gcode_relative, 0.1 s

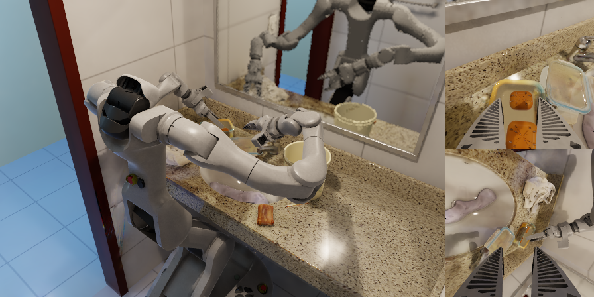R 499 -50 229, 28 77 -58, -17 63 76, 59. L 672 276 85, 56 -35 -75, -52 -85 1, 72. Camera -623 -839 1087, 63 53 -56, 64 -77 0

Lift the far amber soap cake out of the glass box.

T1 G91 G1 X0.0 Y0.0 Z0.0 A0.0 B0.0 C0.0 S59.8
T2 G91 G1 X4.1 Y-1.8 Z-4.3 A0.8 B1.3 C-0.5 S71.6
